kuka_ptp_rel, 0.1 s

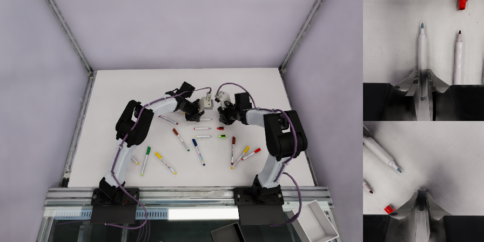R joints 10 104 51 1 -25 -27, 385 -184 19, 49 50 -71, 71 -70 -1, 11. L joints -36 133 98 -24 34 42, 387 -66 19, 2 -70 -72, -100 -3 0, 11. Camera -171 6 960, 50 1 -87, 0 -100 -2

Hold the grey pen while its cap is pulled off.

R: GRIP(0.0)
L: PTP_REL {A1 0.00, A2 0.05, A3 0.10, A4 -0.10, A5 0.05, A6 -0.10}
L: GRIP(0.0)
